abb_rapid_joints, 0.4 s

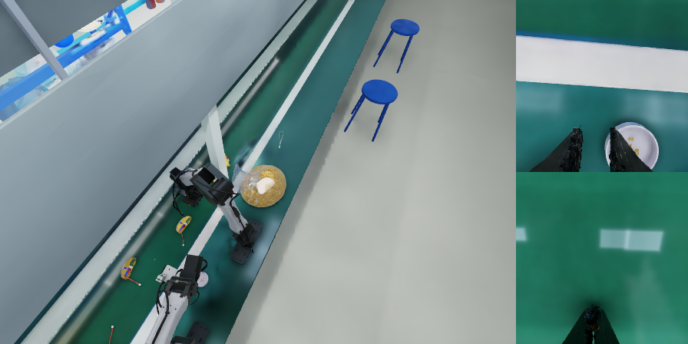R joints -12 110 65 -45 -1 -13, 318 -298 4, 0 0 -100, 0 -100 0, 4. L joints -72 70 44 -53 -23 -74, 132 41 94, 42 -4 -91, 5 -100 6, 20. Camera -203 64 1147, 24 -49 -84, -90 -44 0
T_ROB_R: MoveAbsJ [-12.1,109.9,65.1,-45.0,-0.6,-12.6], vmax, fine, tool0;
T_ROB_R: g_MoveTo 3.8;
T_ROB_L: MoveAbsJ [-71.7,70.4,44.2,-53.0,-22.8,-73.8], vmax, fine, tool0;
T_ROB_L: g_MoveTo 20.1;

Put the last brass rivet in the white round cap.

T_ROB_R: MoveAbsJ [-8.9,97.7,64.3,-55.2,-0.5,-9.2], vmax, fine, tool0;
T_ROB_R: g_MoveTo 0.0;
T_ROB_L: MoveAbsJ [-31.7,48.1,38.3,-60.8,-11.8,-29.9], vmax, fine, tool0;
T_ROB_L: g_MoveTo 45.6;
